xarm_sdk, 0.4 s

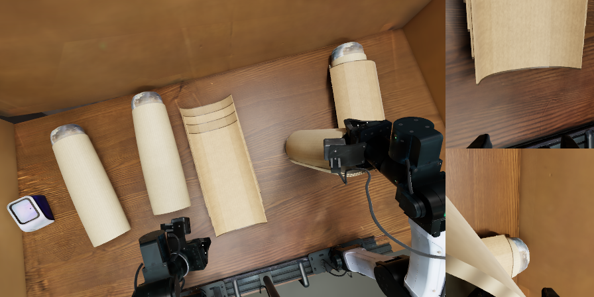R 377 -250 408, 68 0 -73, 73 0 68, 26. L 201 165 242, 17 -49 -86, 0 -87 49, 30. Camera 313 70 1034, 15 -4 -99, -28 -96 0
right.set_servo_cartesian([376.8, -250.2, 407.8, 137.0, -0.1, 90.3])
right.set_gripper_position(215)
left.set_servo_cartesian([200.6, 164.8, 242.1, 150.0, -8.5, 4.9])
left.set_gripper_position(248)

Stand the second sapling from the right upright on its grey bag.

right.set_servo_cartesian([437.4, -251.6, 401.6, 135.7, 0.2, 90.4])
right.set_gripper_position(271)
left.set_servo_cartesian([200.7, 164.6, 242.3, 150.0, -8.5, 4.9])
left.set_gripper_position(251)
